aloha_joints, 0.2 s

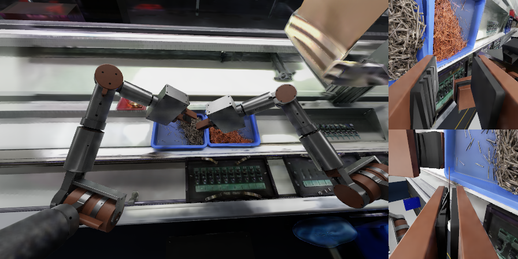R joints -54 95 82 -68 53 80 24, 499 72 142, 0 82 -57, 2 -57 -82, 2. L joints -122 -94 97 -88 -52 91 -35, 534 105 148, 0 -82 -57, 0 -57 82, 24. Camera 196 132 597, 53 -7 -84, -5 -100 5
[-2.122, -1.640, 1.693, -1.540, -0.915, 1.594, -0.615, 0.33, -0.946, 1.660, 1.430, -1.188, 0.918, 1.398, 0.410, 0.03]

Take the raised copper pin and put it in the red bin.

[-2.118, -1.646, 1.700, -1.532, -0.906, 1.582, -0.611, 0.26, -0.945, 1.657, 1.430, -1.179, 0.916, 1.402, 0.413, 0.00]
